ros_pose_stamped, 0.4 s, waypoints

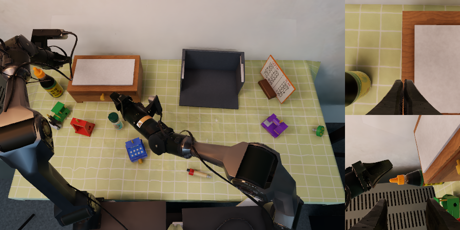R 328 210 209, 66 72 -21, -14 -16 -98, 32. L 475 434 197, 45 1 -89, 2 -100 -1, 0. Camera -13 19 861, 40 2 -91, 2 -100 -1
right_pose: {position: {x: 0.3282, y: 0.2099, z: 0.2088}, orientation: {x: -0.724, y: 0.282, z: -0.231, w: 0.585}}
right_gripper: {position: 0.0316}
left_pose: {position: {x: 0.4750, y: 0.4342, z: 0.1968}, orientation: {x: -0.972, y: -0.007, z: -0.233, w: 0.006}}
left_gripper: {position: 0.0000}

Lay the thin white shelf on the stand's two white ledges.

right_pose: {position: {x: 0.4009, y: 0.1419, z: 0.1220}, orientation: {x: -0.581, y: 0.425, z: -0.399, w: 0.568}}
right_gripper: {position: 0.0312}
left_pose: {position: {x: 0.4744, y: 0.4340, z: 0.1962}, orientation: {x: -0.973, y: -0.008, z: -0.232, w: 0.005}}
